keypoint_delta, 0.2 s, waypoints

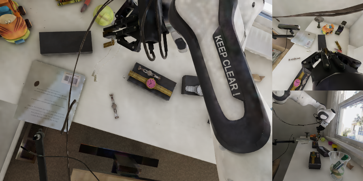R 48 559 193, -71 70 -5, -9 -1 100, 13. Camera 709, 21 98 7, 98 -21 0

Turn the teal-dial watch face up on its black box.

R503500506495495508496496482
